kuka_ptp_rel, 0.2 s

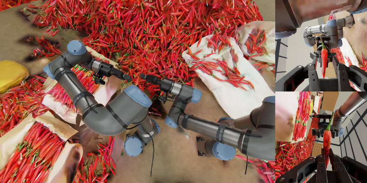R joints -28 -100 -121 42 97 -105, 384 236 430, 35 94 0, -22 8 97, 14. L joints -45 -109 -79 -172 66 279, 370 307 425, -36 -93 -1, 17 -6 -98, 43. Camera 90 238 1050, 31 3 -95, 4 -100 -2

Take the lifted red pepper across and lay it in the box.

R: GRIP(13.6)
L: PTP_REL {A1 -0.76, A2 1.30, A3 -1.62, A4 0.31, A5 -0.70, A6 -0.16}
L: GRIP(42.4)
